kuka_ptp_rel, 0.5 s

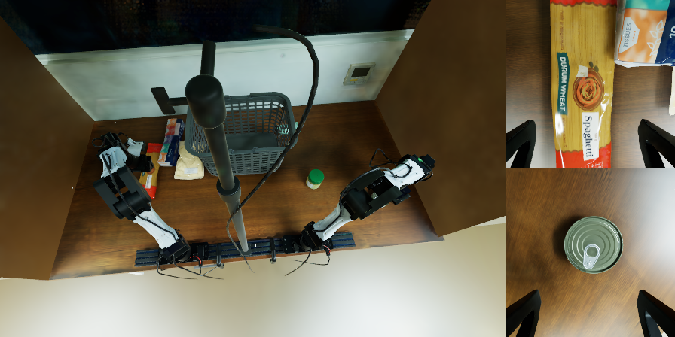R joints -65 106 83 -60 0 1, 158 -592 119, 7 -13 -99, -91 -42 -1, 80. L joints 30 110 85 -49 10 33, 379 438 104, 32 -4 -95, -7 -100 2, 80. Camera -164 -29 1014, 47 -3 -88, -8 -100 -1

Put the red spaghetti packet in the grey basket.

R: PTP_REL {A1 -0.51, A2 4.61, A3 -1.83, A4 3.72, A5 -0.13, A6 -0.50}
R: GRIP(104.7)
L: PTP_REL {A1 -0.30, A2 4.46, A3 -2.13, A4 3.81, A5 -0.25, A6 -0.26}
L: GRIP(104.5)
